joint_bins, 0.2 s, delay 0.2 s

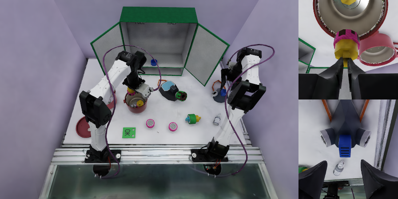R joints -22 134 134 -89 -1 -11, 392 -462 117, 2 1 -100, -18 -98 -2, 61. L joints -30 114 118 -91 0 99, 352 143 187, 3 -2 -100, -78 63 -4, 9. Camera -107 37 850, 49 0 -87, -1 -100 0

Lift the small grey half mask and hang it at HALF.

128 128 128 128 128 128 188 128 128 128 128 128 128 0
